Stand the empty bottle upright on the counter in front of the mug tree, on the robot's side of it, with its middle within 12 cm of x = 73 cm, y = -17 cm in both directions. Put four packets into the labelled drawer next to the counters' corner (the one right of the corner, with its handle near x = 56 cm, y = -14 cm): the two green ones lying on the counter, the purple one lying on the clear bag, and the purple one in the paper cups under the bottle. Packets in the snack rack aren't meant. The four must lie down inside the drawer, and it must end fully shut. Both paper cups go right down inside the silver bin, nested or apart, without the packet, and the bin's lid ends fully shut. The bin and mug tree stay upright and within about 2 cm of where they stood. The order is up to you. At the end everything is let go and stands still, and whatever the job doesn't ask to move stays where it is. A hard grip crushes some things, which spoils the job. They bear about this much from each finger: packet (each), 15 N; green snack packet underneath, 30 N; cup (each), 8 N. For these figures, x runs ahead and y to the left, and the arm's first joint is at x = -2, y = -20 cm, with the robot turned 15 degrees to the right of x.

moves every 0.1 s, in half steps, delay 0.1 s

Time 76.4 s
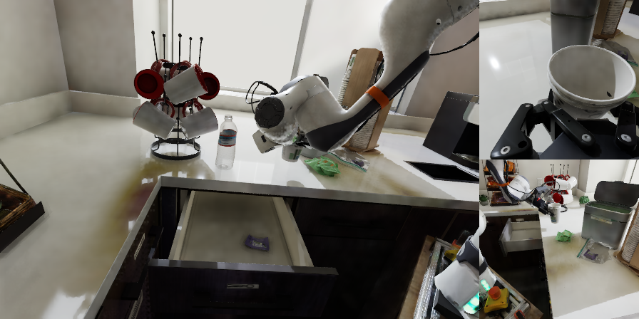C524 R556564439544543579587501451076e612458351

R477506499
R480506499
R486506500
R492504503
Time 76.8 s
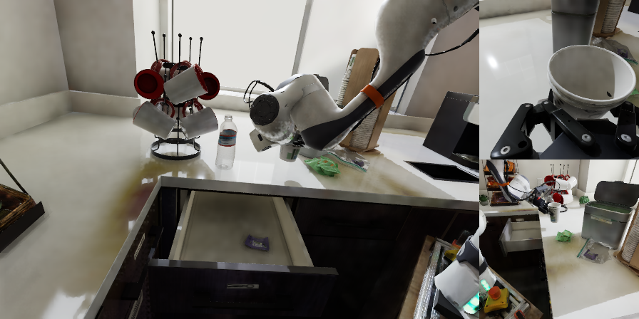C524 R554564438545544578587500450076e610459351

R499502503
hold
R504498502
R502496499
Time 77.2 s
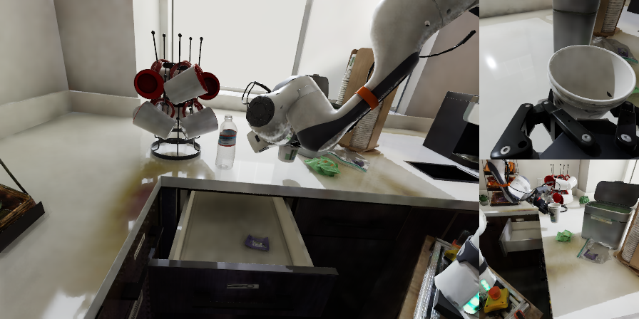C524 R553565439545544578586500450076e609460351

R502496499
R501498497
R501498497
hold
R503498498
R503498498
R503516498
R503534498
R502554499
R500570500
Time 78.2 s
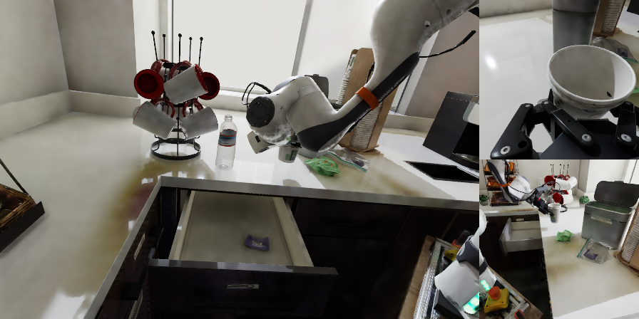C524 R554566438546544578586499450076e608461351

R497574502
R495572503
R492554506502500506500
R490536507503500508500
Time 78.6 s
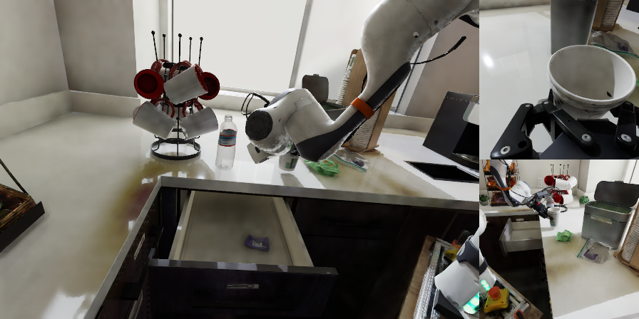C524 R555574437547544577586497449076e605463352

R488522511503498508514
R488514511503498508514
R488514511503498508512
R487514509505498507500
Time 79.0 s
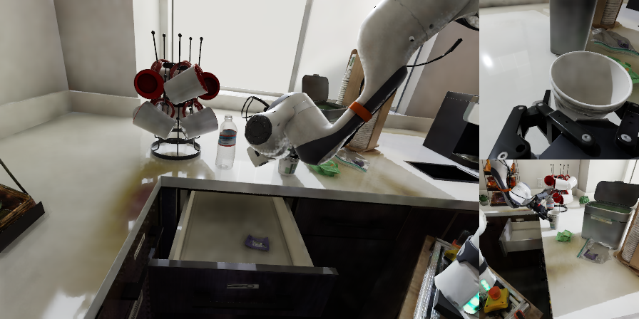C524 R555575437547544577586497449089e604463353

R490512510503498505500
R491510508
R495508506
R498504504
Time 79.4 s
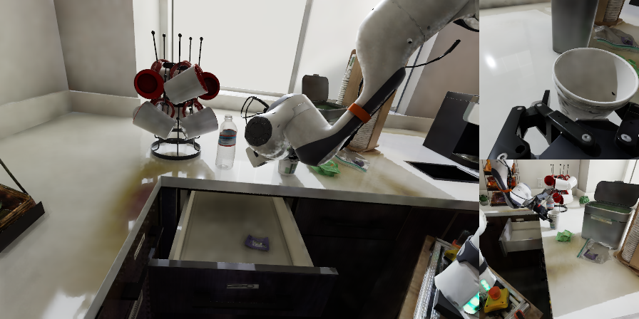C524 R553577438545544578587500450089e603464353

hold
hold
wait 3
R492498484
R482496466
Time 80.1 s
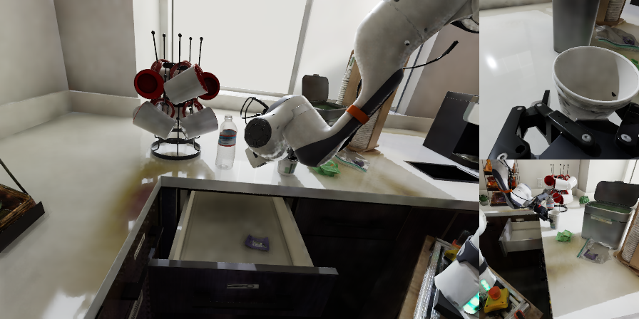C524 R553577438545544578587500450089e603464353

R472494449
R468490435
R472470427501514509500
R474454423500526517500
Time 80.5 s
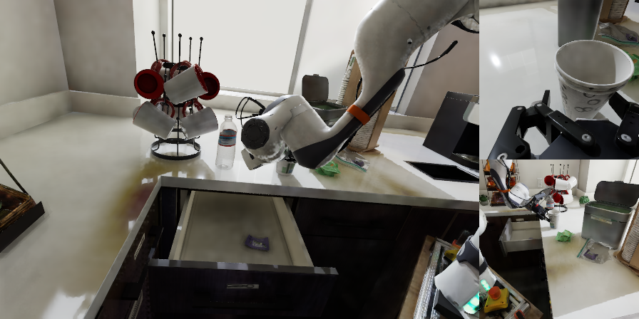C524 R547577432542545579588502452089e603464352

R483424436497550538500
R492398450495566557500
R502388464495578571500
R510386472494584577500
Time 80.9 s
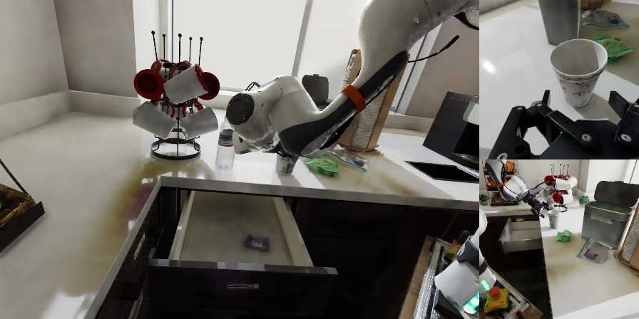C524 R543567425548557566569521431089e606462350

R517410476493586578460
R521434478491586579460
R523464480491586579460
R519486482492584581460
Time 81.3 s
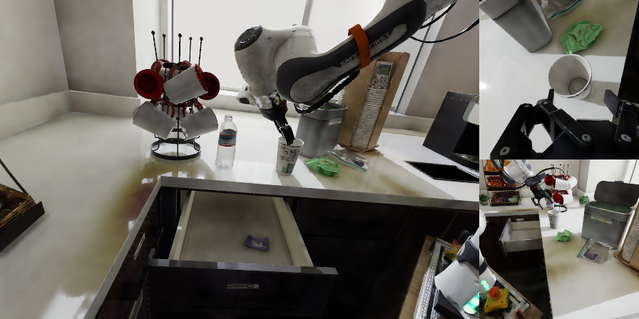C524 R544554425544578544521539410068e616456350

R519502482492582581463
R524508481493580578473
R525510476492568566482
R524506471494554555491
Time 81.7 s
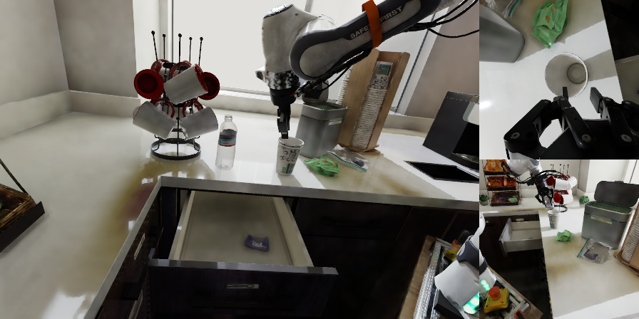C524 R544555427525592529470536412031e625453350

R521504466493534536500
R515504465495518521500
R511502466493510512500
R507504468493504507500
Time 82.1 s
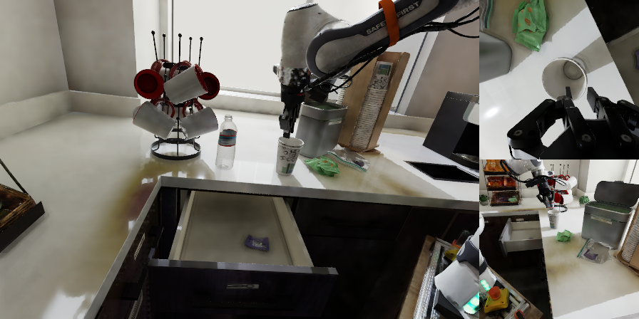C524 R546555427515595527453531417031e631451348

R505504472493504505500
R506502474493502505500
R505500479
R504498485
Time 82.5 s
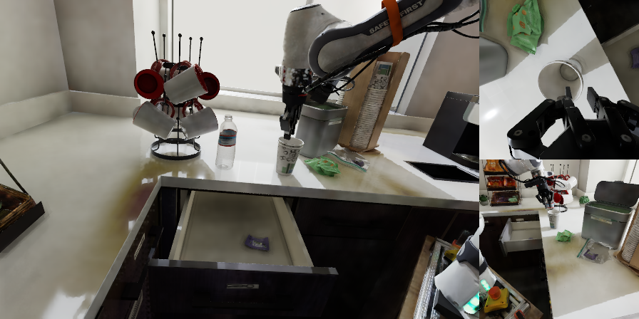C524 R547555425514596525451528417031e632450348

R503498491
R501498494
hold
hold
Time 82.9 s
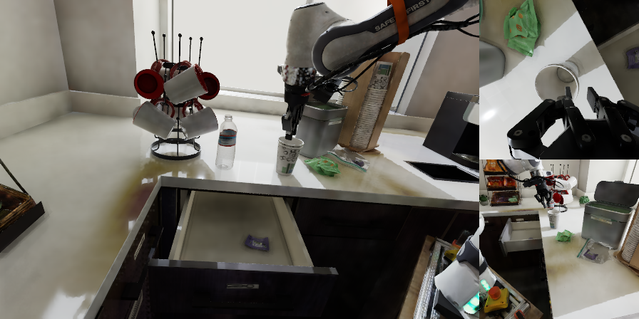C524 R547555423513596524451527417031e634450347

R498502504
R498502504
R498502504
R498502504
R498502504
R497502502
R497502502
R491516501
R484532501
R487530502
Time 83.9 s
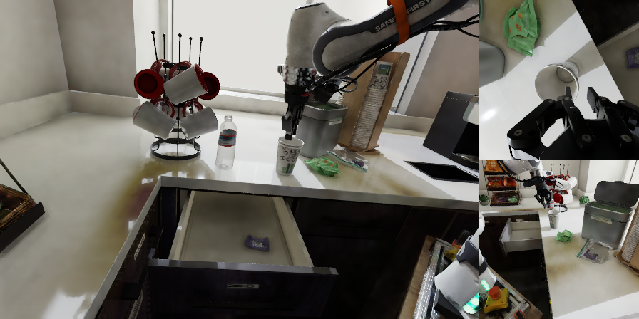C524 R546556423513596524451527417031e633450347

R491524501
R497534507
R503546512
R507562517
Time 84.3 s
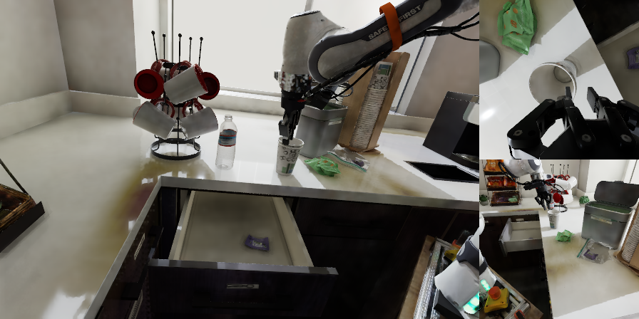C524 R545560423513596524452527416031e630451349

R512572521
R510556518
R507534514
R504512509
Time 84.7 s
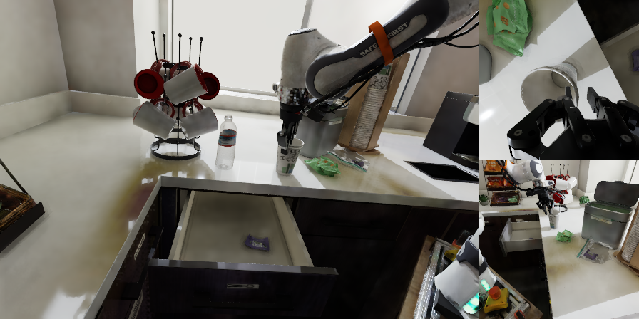C524 R546570425513597523452526416031e628452350

R503500508
R505496507
R503496505
R503496505
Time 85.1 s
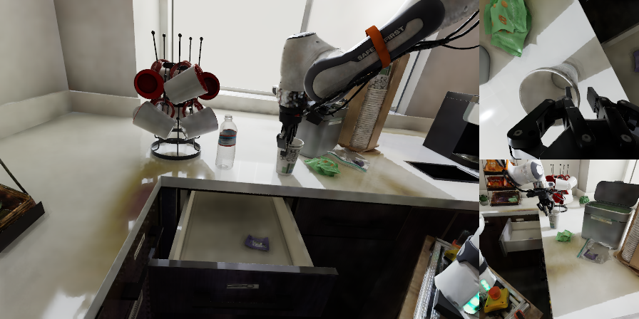C524 R547570426513597523452526416031e627452351

R501496502
hold
hold
hold
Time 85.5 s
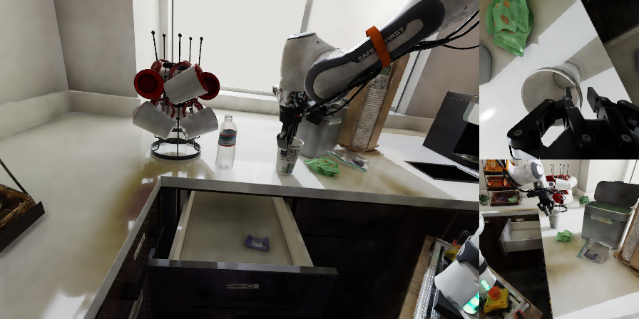C524 R547570426513596524452527417031e627452351

hold
hold
hold
hold
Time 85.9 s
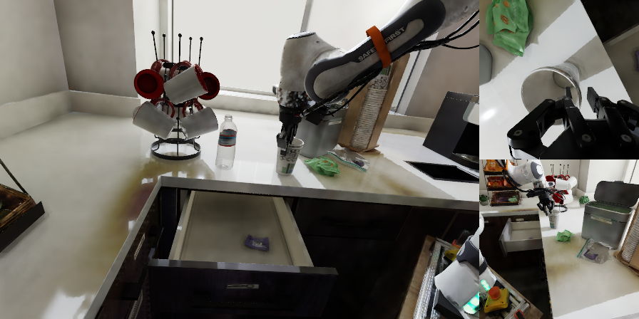C524 R547570426513596524452527417031e627452351

R502500499499500498479
R502500499499500498479
R502500499499500498481
R502500499499500498491
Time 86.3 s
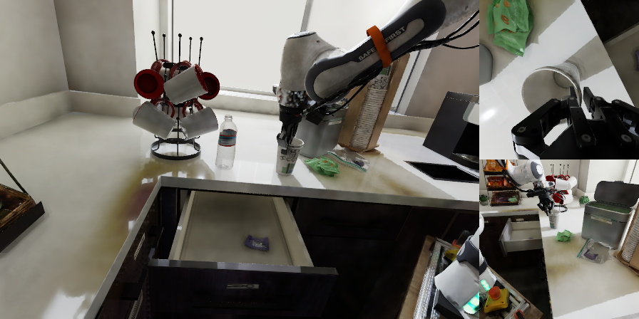C524 R547569426513596524452527417010e627452351

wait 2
R508498509
R514496520
R516488528
R517478532
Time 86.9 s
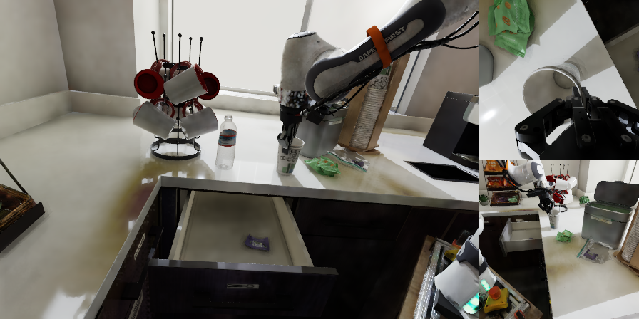C524 R548569427514596524450527418009e627452351

R515460529
R511446524
R510426518
R509412513
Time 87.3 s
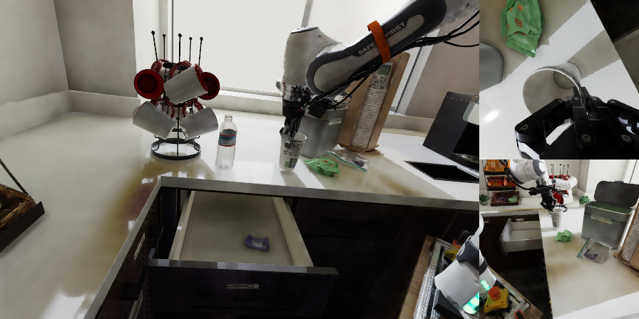C524 R550563431514596524450528418009e629452351

R507410510
R506414508497494499500
R502444503496494501500
R500472500496496501500
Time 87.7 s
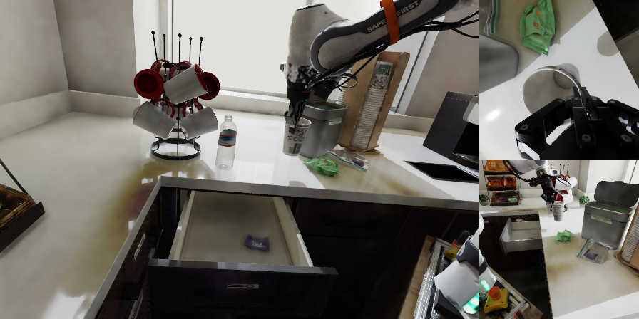C524 R551550433515595526450530418009e633450349

R498494497496496501500
R498504497494496499500
R498506497494496499500
R496504498494496499500
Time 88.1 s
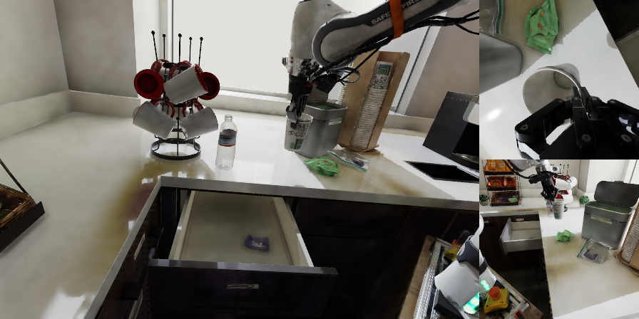C524 R551549433515595526451530418009e634450348

R495504496496496501500
R494504499
R496504501
R494502502
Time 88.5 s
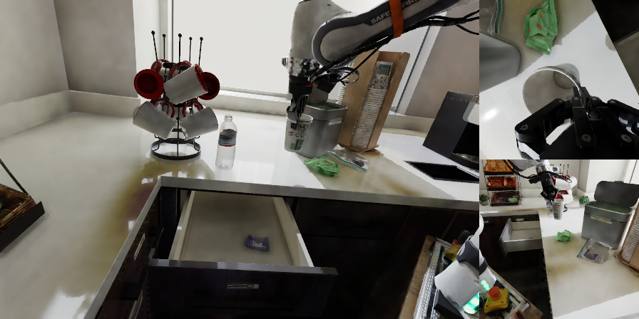C524 R551549433514596524452528417009e634450348

R494502502
R494502502
R496500501
hold
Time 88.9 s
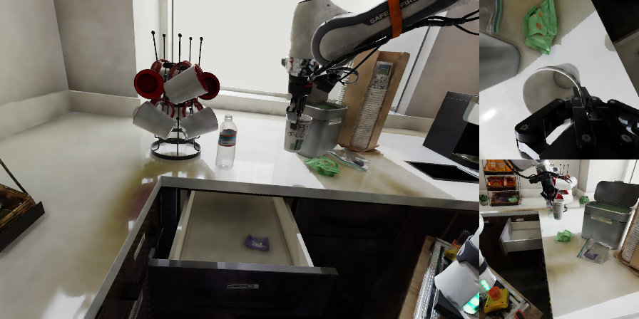C524 R551549433514596524452528417009e634450348

hold
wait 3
R509478513
R519454528
R539408553
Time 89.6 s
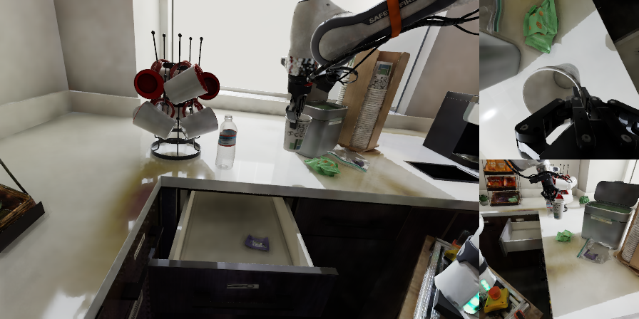C524 R551548434514596525452528417009e634450348

R557370570
R574342587
R584328598
R594344613498502501500
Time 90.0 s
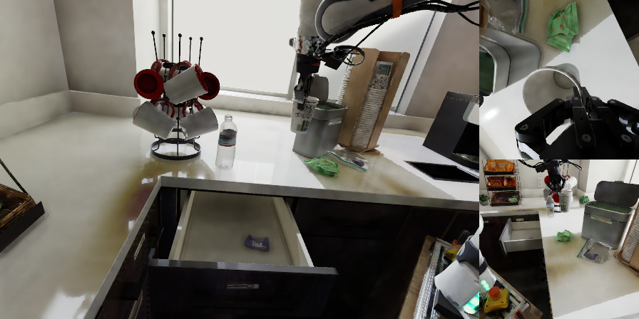C524 R559528447514596525452529417009e637450349

R599366624498504501500
R602406636498514501500
R601436644500522500500
R600470654500528500500
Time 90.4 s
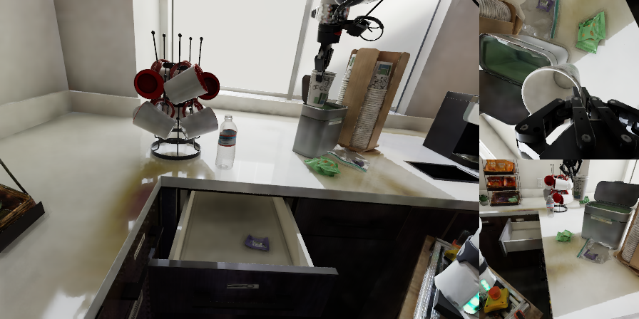C524 R576509466512596524446527420009e638451353

R598492661502528499500
R596504662502528499500
R596508662502528499500
R581506641502524499500
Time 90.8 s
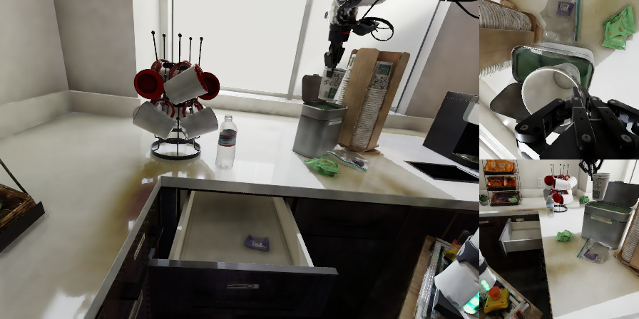C524 R592508488514596523435527429009e632455363

R568502621502520499500
R540500579501514497500
R519496545499508498500
R505494521
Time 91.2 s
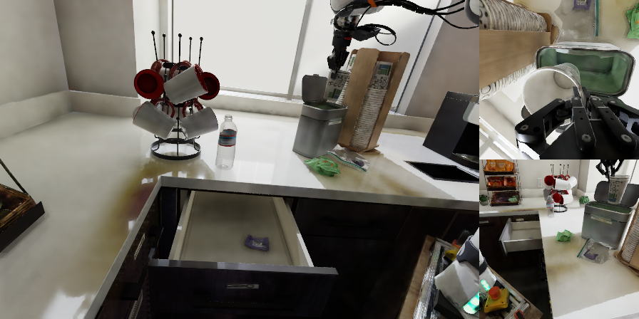C524 R600510501516596523429527435009e627460372

R502492511
R507494507
R511496505
R511498505
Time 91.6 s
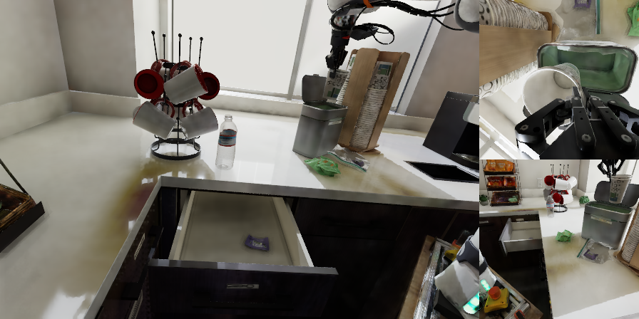C524 R599509502517596522429527435009e626461374

R508502504
R504502502
hold
R496502498
